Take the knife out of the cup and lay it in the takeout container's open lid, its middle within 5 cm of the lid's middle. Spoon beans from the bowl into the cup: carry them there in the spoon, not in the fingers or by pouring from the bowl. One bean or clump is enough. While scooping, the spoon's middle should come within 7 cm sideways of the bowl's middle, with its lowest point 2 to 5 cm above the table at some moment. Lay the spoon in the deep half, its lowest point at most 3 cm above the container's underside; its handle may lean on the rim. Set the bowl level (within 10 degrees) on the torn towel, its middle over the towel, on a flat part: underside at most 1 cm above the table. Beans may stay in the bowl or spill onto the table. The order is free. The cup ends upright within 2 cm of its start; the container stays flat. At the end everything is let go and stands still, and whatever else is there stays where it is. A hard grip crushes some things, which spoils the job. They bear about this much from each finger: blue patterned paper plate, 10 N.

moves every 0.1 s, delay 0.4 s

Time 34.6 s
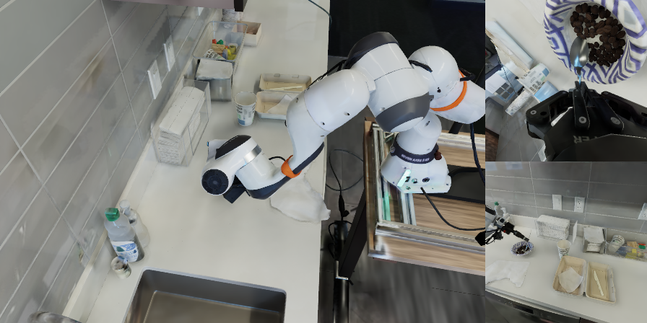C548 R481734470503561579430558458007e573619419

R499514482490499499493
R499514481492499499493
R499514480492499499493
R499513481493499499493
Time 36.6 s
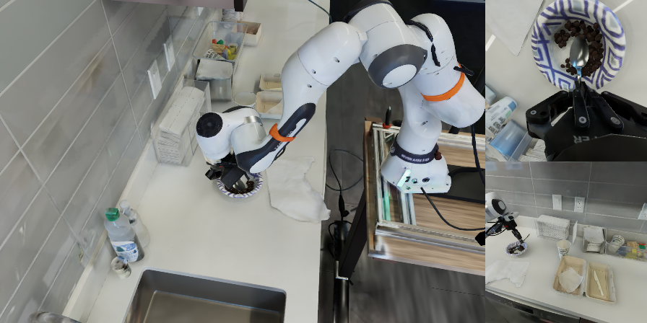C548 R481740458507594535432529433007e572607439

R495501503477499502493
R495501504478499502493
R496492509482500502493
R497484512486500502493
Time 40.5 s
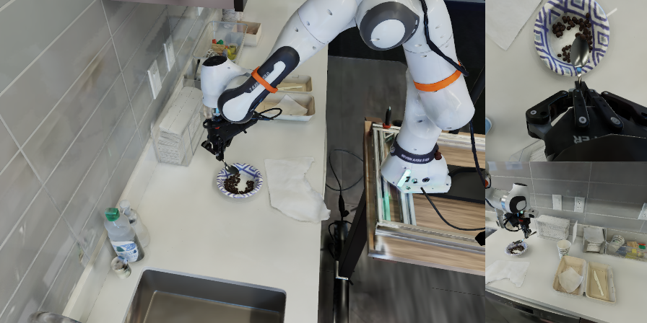C548 R476731467498600490428492431007e575599460

R513486516516522529493
R513489508512516523493
R511495502516509522493
R506496501515503518493
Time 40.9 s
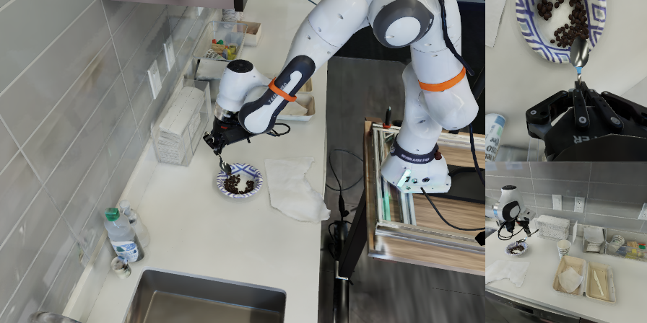C548 R474728472473596506418481445007e580595455

R503496504523501523493
R505498498528497525493
R507499493533493527493
R508502487532491525493
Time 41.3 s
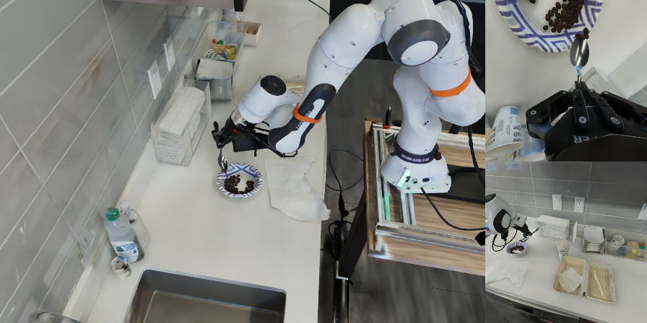C548 R476724475452584525417466455007e583597439

R507502487529491524493
R506502492524493519493
R506502494519495516493
R506507495512497510493
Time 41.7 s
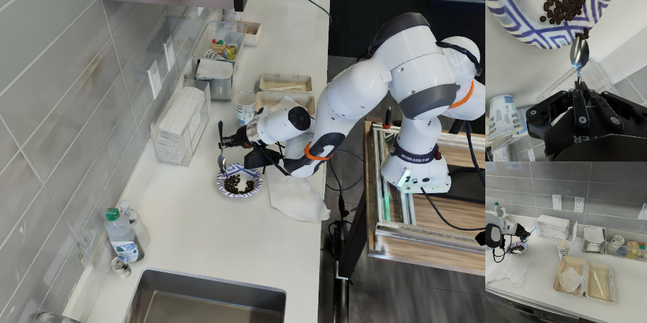C548 R478723473434563540427459444007e585613414

R506511494506498506493
R507514495502499503493
R509514496
R511513496498501500493
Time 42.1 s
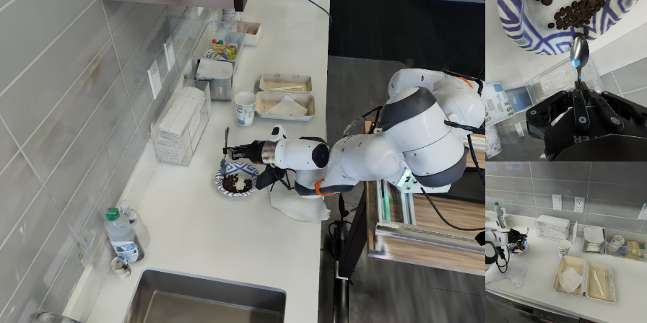C548 R481724469421539548439461431007e592638393

R513515495496502499493
R516517495491503498493
R518519495486505497493
R521521496482506496493
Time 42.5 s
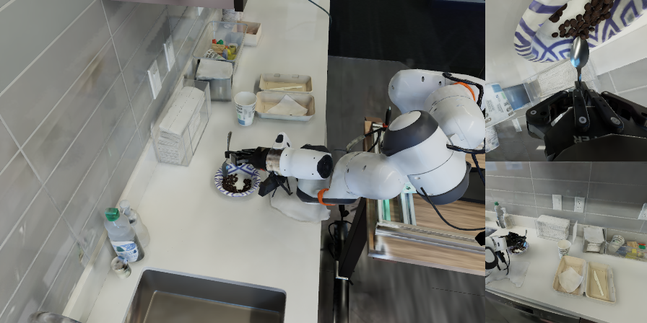C548 R482727467419534548442462429007e595648389

R522522497479507494493
R522523497477507493493
R523523496476507493493
R524523495476506492493
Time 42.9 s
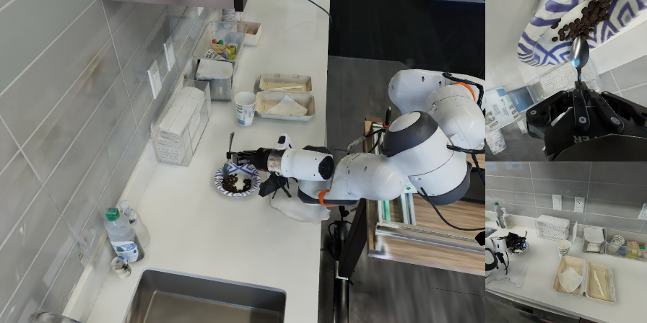C548 R484728467420535548441456433007e595647390

R525521495476506492493
R525521493477505490493
R525518492478504489493
R524517489481502484493
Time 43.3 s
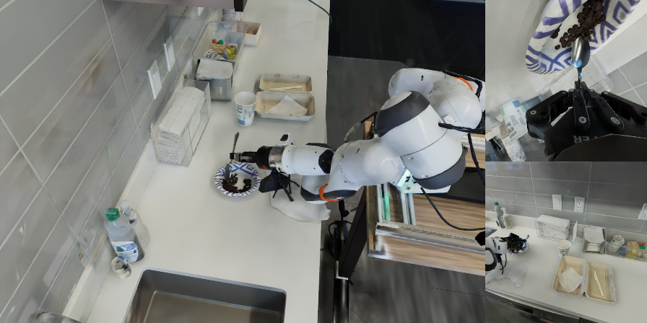C548 R486730469422542547437446444007e590639394

R524516486483500480493
R524516486485500479493
R524516485486499478493
R524515485489498482493
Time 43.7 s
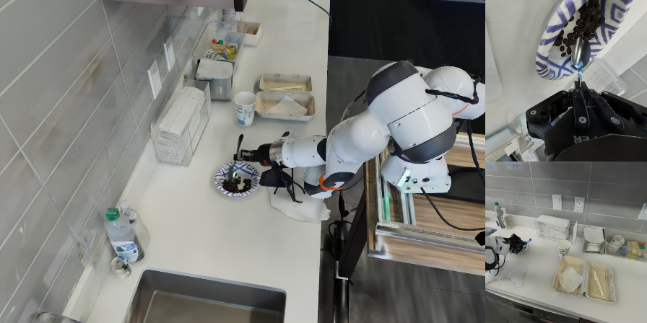C548 R490734470427553543432439459007e584627403

R525514485492497485493
R526513485495497488493
R527512485497497490493
R527512485497498491493
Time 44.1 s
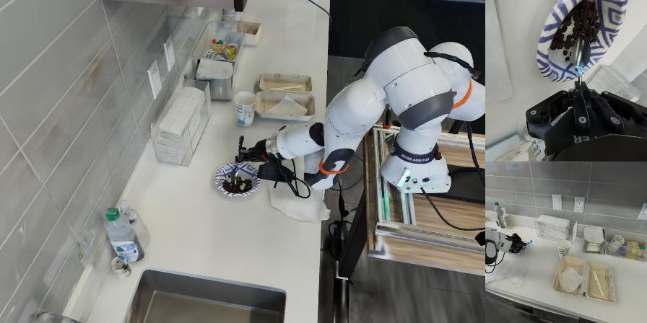C548 R491735469436568535423444469007e582614415

R528512485497498491493
R529512484498498491493
R531512483498498491493
R532512483497498490493
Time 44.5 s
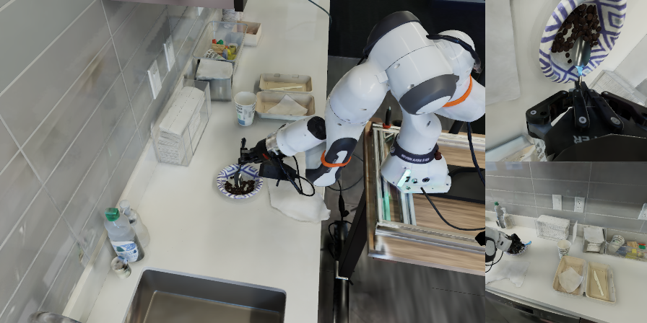C548 R494736467439573532421447471007e582608419

R532512483496499489493
R529512486493499484493
R525512488490498481493
R522512490489497478493
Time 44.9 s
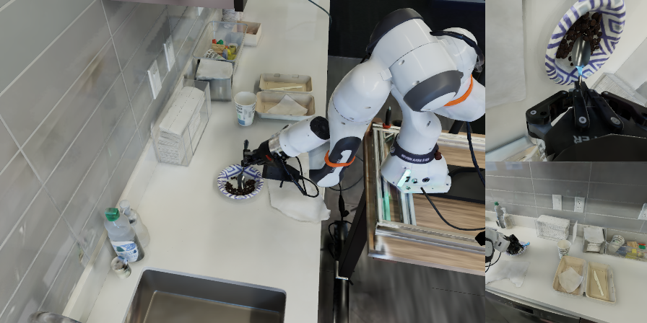C548 R497736465440574531420448471007e584606420

R518511492488497477493
R515509493488496477493
R513508493488496477493
R511507494488496478493
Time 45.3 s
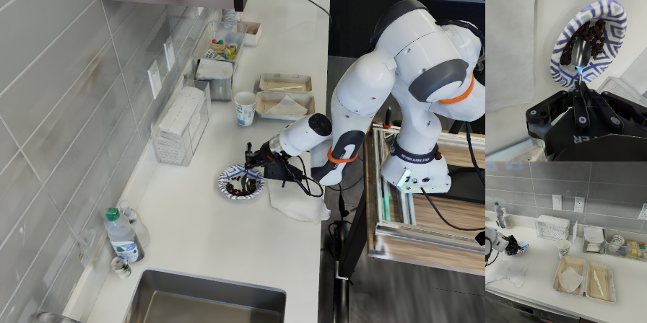C548 R500737463447580528416452475007e586602424

R509505496489496479493
R508503497489496480493
R507501497489496480493
R506500497489496480493
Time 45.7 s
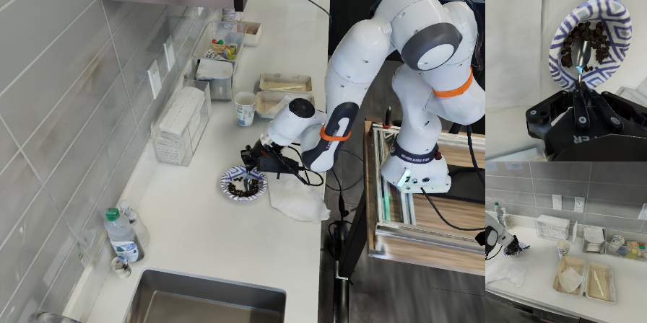C548 R501740463463591518408466480007e586595439

R505499498489497480493
R504497497488497481493
R502495496488497482493
R498487499490498485493
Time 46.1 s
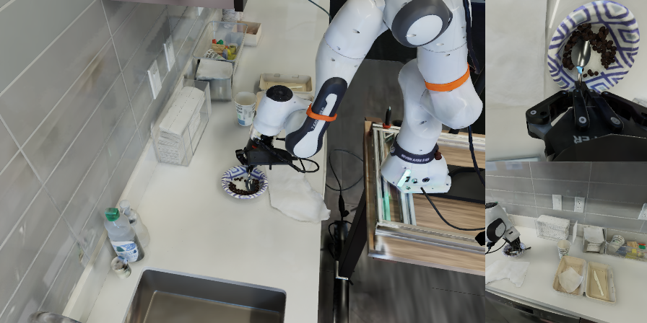C548 R501741463480598507404482481007e585592452

R495480502492498488493
R493476503494498491493
R493474502495498493493
R496478501496498495493
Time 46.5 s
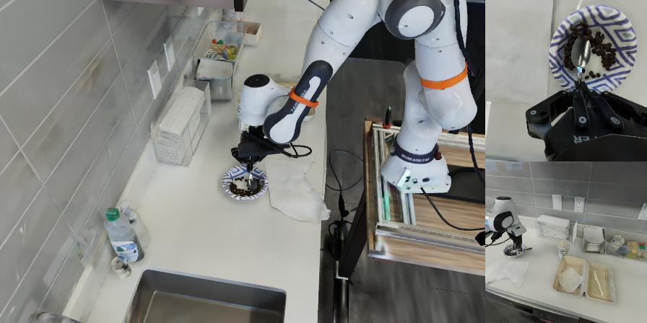C548 R501740463497600497402497482007e584592458

R499481500497498496493
R504487500497498496493
R507490499498498497493
R508493499498498497493
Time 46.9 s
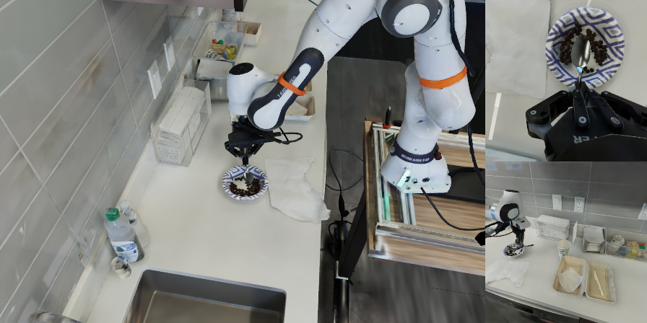C548 R497734465504600492402503482007e584592460

R509494499498498497493
R509494499498498497493
R508494499498498497493
R506494499498499498493
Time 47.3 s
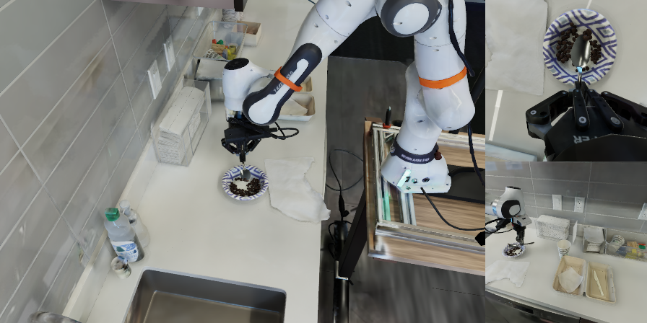C548 R496732465505600491402503482007e584592461

R504494499
R502496498
R502499498
R501501498
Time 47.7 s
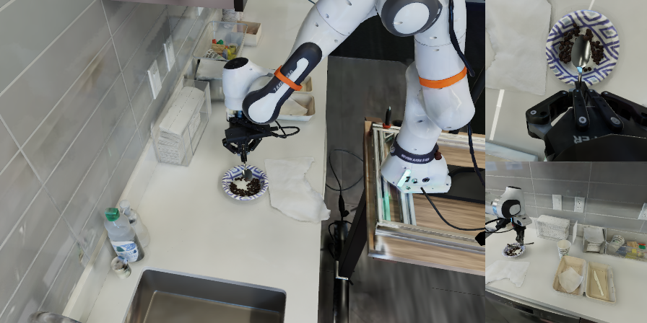C548 R497731466507599491402505481007e584591461

R501502499
R501502500
R501502500
R501502501
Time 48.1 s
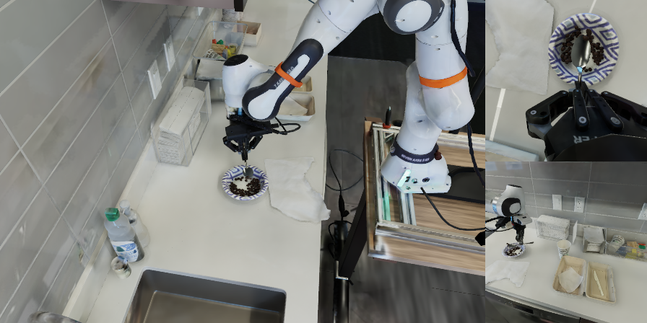C548 R497729465508599490402505480007e585591462

R501502500
hold
hold
hold
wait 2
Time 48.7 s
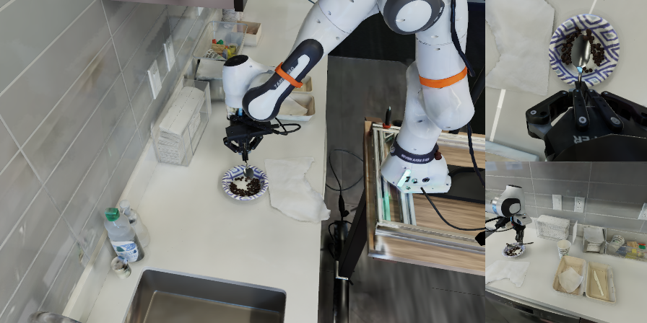C548 R498730465508599489402506480007e585591462

R498500501501499502493
R497500501502497504493
R495500501503495509493
R494500501504493512493
R493499501506491517493
R492497501507489520493
R491496500509486525493
R490496499510484528493
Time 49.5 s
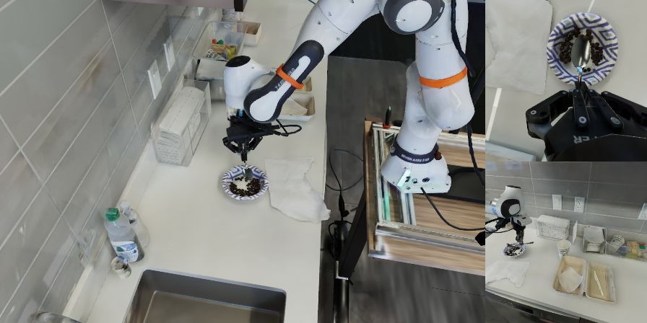C548 R496730465504599491402502478007e585591461

R489497498511483530493
R488498499511483531493
R487500501511483531493
R485503503511484530493
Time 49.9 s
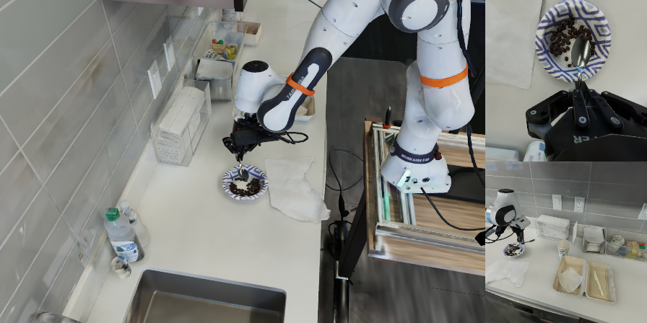C548 R493731466487599496406486469007e587590461

R485506502509486528493
R485509498507487526493
R490515495504490521493
R495520494502493516493
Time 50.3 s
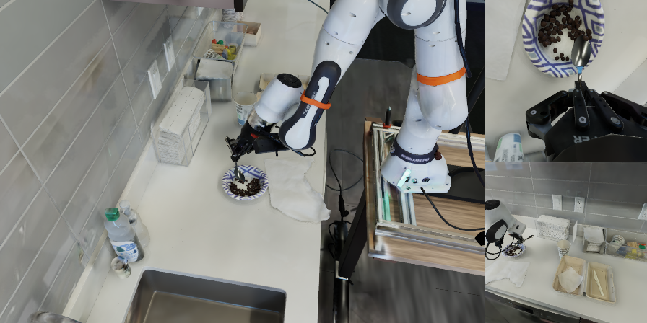C548 R488730465452588502424459449007e584592465

R498521494500496511493
R498518494500497507493
R496514496500497505493
R495511498500497503493
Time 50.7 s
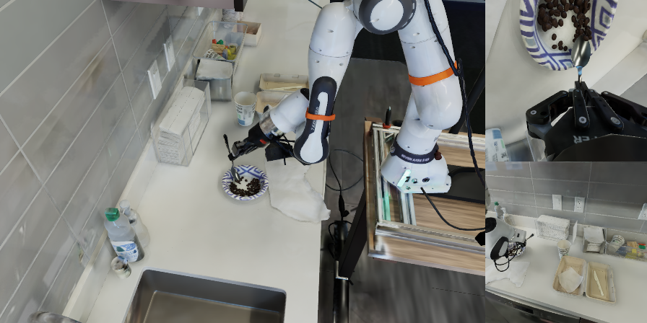C548 R486732467432573502441447438007e574600472

R497509500499497502493
R499509502499497501493
R501509504499497501493
R502510506
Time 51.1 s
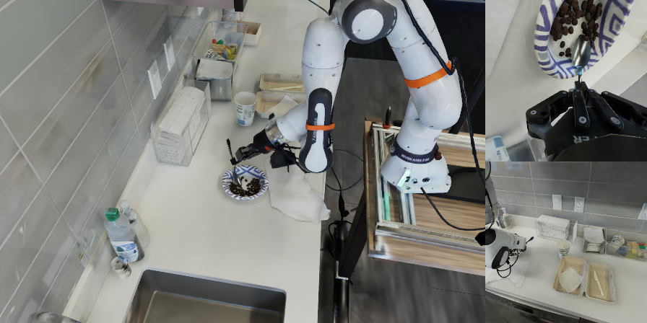C548 R487736467427568502445444438007e568607475

R504510507
R505510507e496507505
R507510507e497506505
R508510507
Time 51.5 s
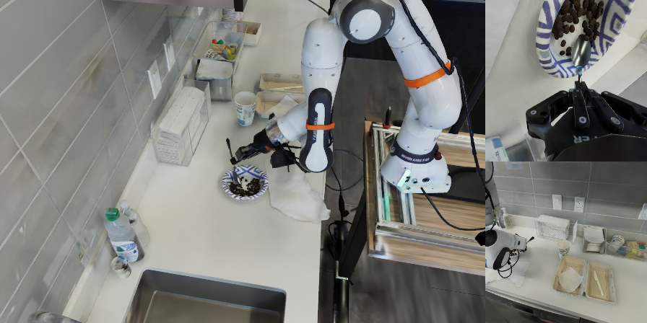C548 R487736467426568501447443437007e568608477

R509507506
R510504505
R509501504
R508499502
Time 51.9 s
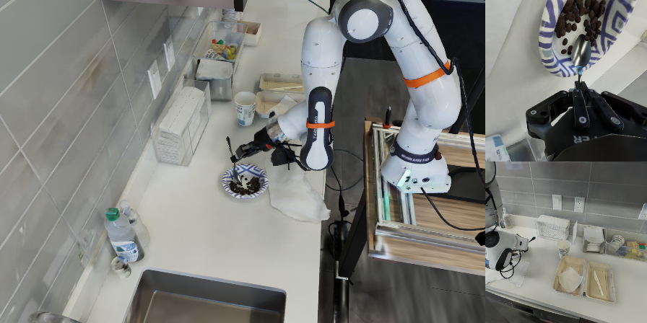C548 R487736470426567501448443437007e568609478

R507499501
R505499499
R504499498
R504499498
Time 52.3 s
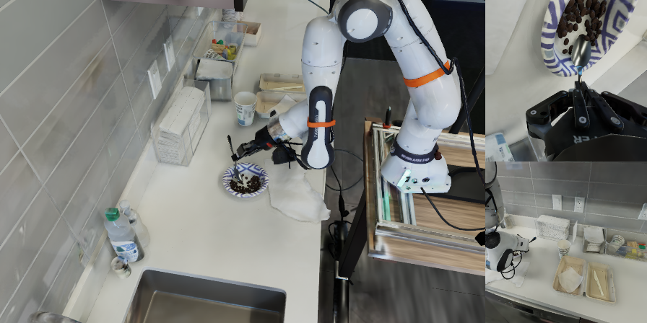C548 R488736471426567501448443437007e568609479

R504499498
R504499498
R503499498
R502499498
R500499498
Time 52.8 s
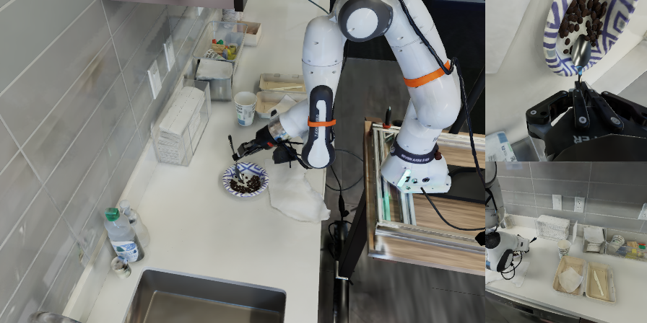C548 R489736472426567501447443437007e568608479

R499499498
hold
hold
hold
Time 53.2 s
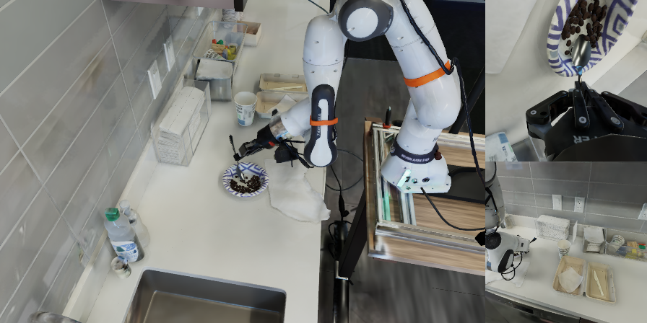C548 R490736472426567500448443437007e569608479

hold
hold
R498501497500498500493
R496501495499497501493
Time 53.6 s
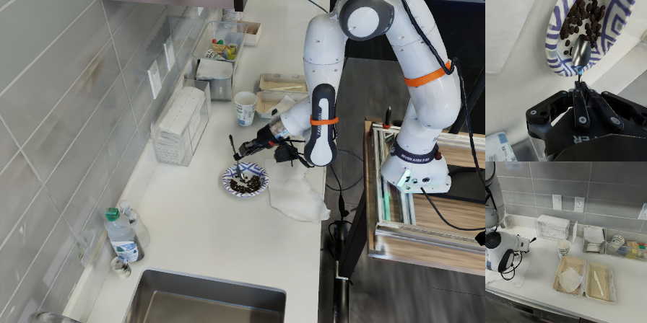C548 R490736471426567500448442437007e569608479

R494502493497493503493
R491503493495491504493
R489505496493489506493
R487508499492489506493
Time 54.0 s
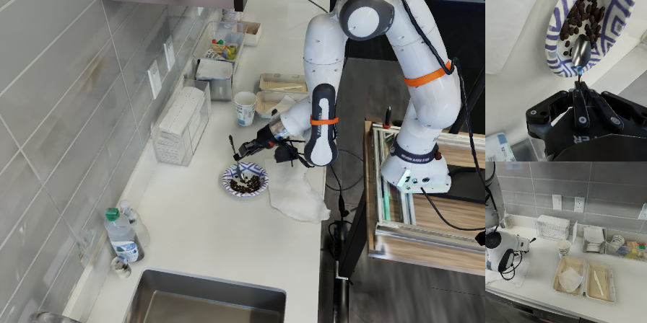C548 R490736471426568499449443436007e569608480

R487510500492490506493
R487511499492491506493e498533548
R492511499492495505493e499531542
R495510500492499505493
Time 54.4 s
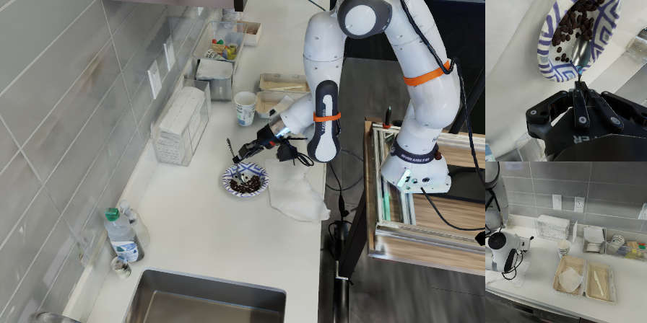C548 R489735467425566489456439434007e570608482

R499509501494502505493
R500508500494503506493
R501506500495503506493e500527528
R503507500495502505493e502528531
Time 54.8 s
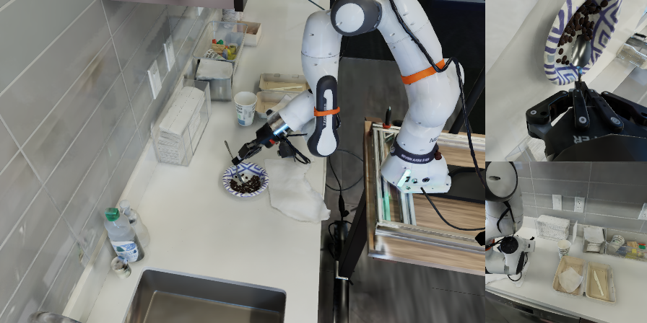C548 R489737467425562476465432435007e570614494

R506508502496502505493
R509509503497502504493
R511509502498502503493
R512509502499501503493e507521526
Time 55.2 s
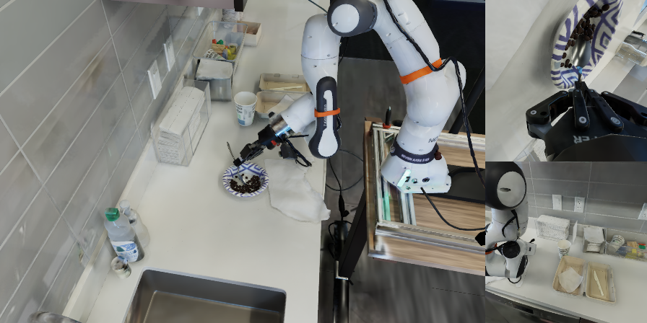C548 R490739467424560475464429439007e570617498

R511509502e508520528
R512509504
R512509505
R511509504
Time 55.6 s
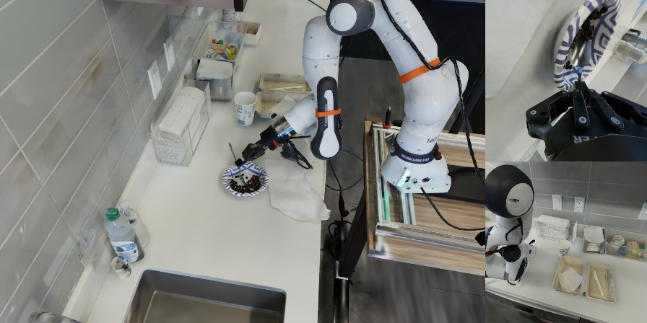C548 R491739467423557474465426443007e571620503

R511509504e510517525
R511509505e512519527
R509509505
R507509505
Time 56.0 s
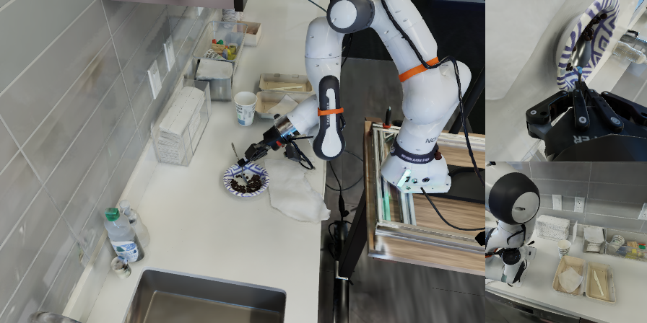C548 R493739467422557473466425443007e573622507

R504509504
R503509504
R503509504
R503509504
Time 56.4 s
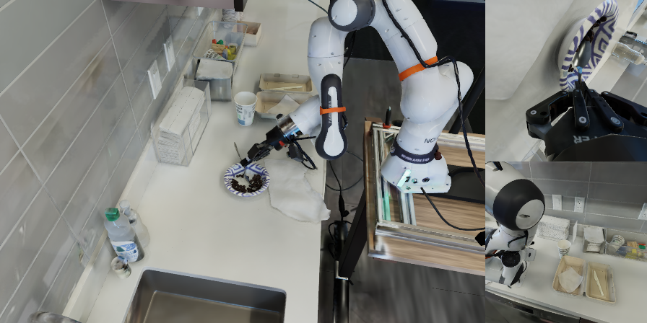C548 R495739467422556473466425443007e575623510

R502509504
R502508504
R502508504
R502508504
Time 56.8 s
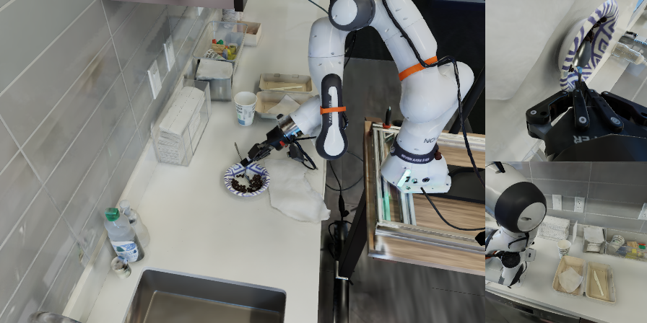C548 R496739467422556473467425443007e576624512

R502508504
R505507504
R507506505503501499493
R510506507504500499493
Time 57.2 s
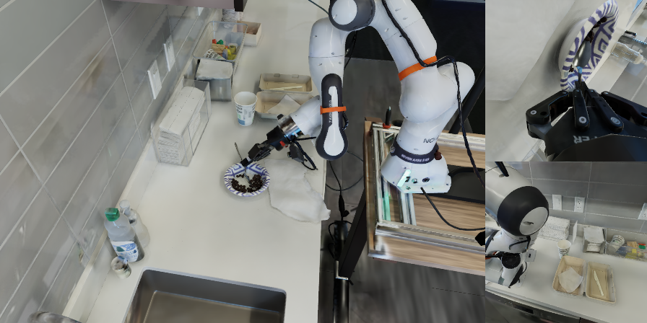C548 R496739467421555472467424443007e576625513

R513505508504500499493e511501512
R516505509505499497493e514498513
R518505510506499496493
R518505509507499494493
R517505509508498493493
R513506507509498489493e510473490
R511505506510497486493e510464482
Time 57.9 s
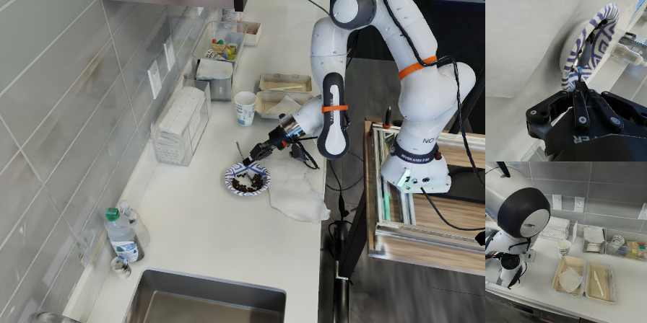C548 R498739468421556473467425442007e578624514

R508505505511497485493
R508505505511496484493
R508504505511496484493
R506503505512496485493
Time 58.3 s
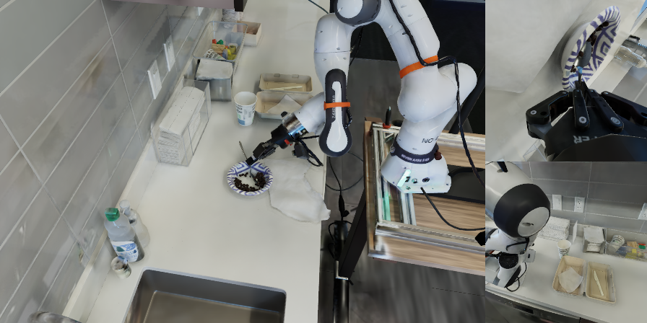C548 R500739469423559474465428440007e580622515

R505503504511497485493
R505502504511498485493
R504502503510498484493
R502501503510498484493
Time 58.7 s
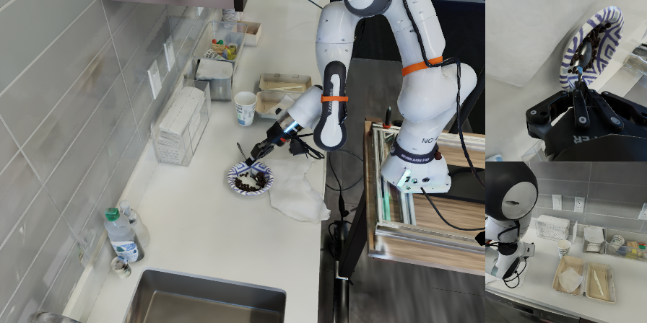C548 R500740468433571477458438433007e583612509

R500500503510498484493
R498499503509498484493
R496499503509499484493
R494498504509499485493
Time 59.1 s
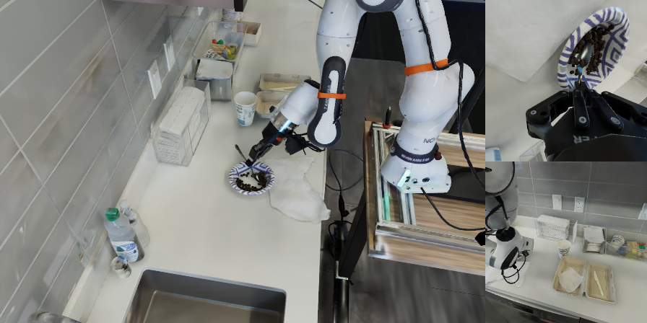C548 R501740468444581481453450427007e583603498

R492497503509499485493
R491497503508499485493
R490496502508499485493
R487493501507499486493
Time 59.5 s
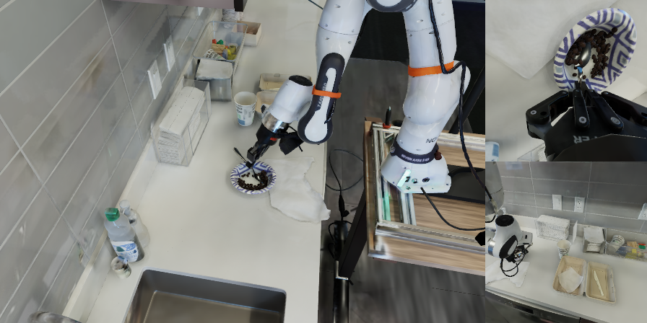C548 R501741467459590486449465422007e585596487

R486491500507499486493
R484490498507499486493
R483488497508498486493
R482486496508498486493
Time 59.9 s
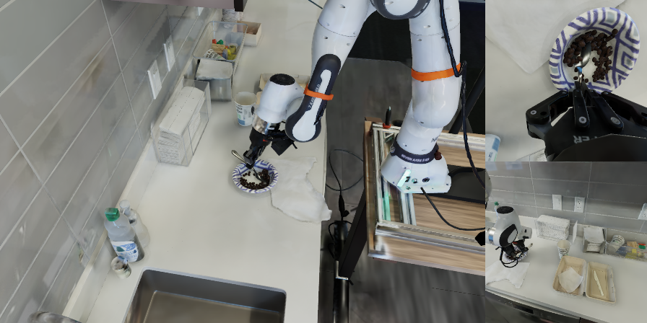C548 R502743468476597493446481418007e584593475

R478479496507500490493
R473473495506502493493
R472469496505503497493
R472467496504503500493
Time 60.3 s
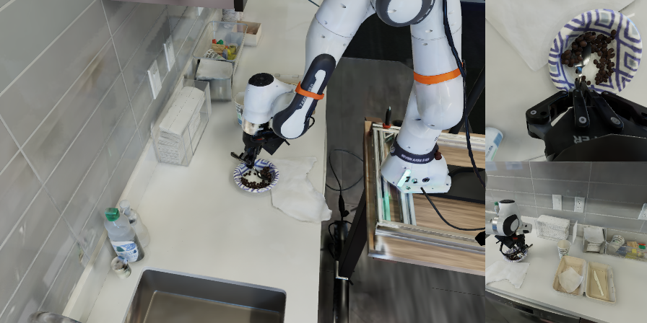C548 R502742468494600499447496415007e583592470

R475471496503503501493
R479475496503502502493
R483480496503501503493
R485483495502501503493
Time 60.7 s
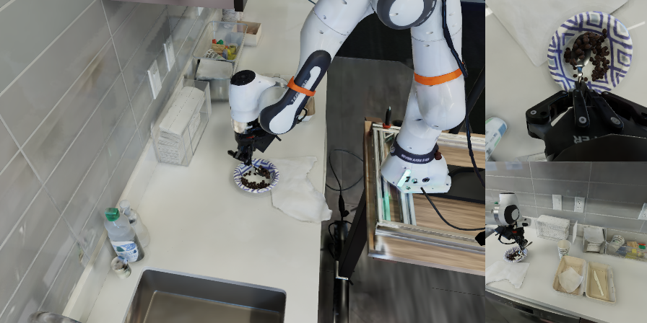C548 R500738467504600502447504416007e583592467

R487485495502501503493
R487486496502501503493
R487486496502501503493
R487486496502501503493
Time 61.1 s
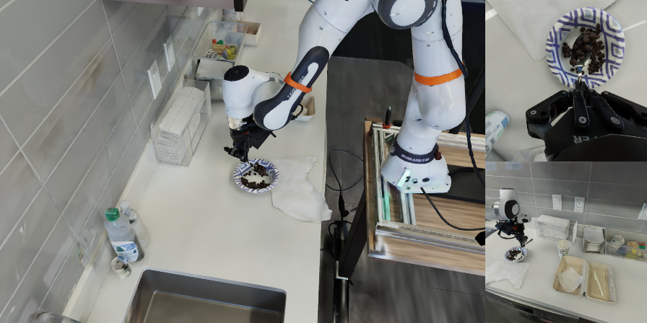C548 R497734467506600503445506416007e583592467

R489487496502501503493
R493491497
R497495499
hold
R500502502
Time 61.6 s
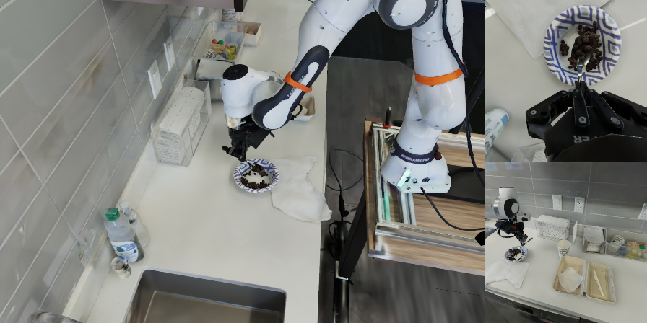C548 R495732467504600504445505417007e584592467

R501502502
R501502500
R500502499
R500502499
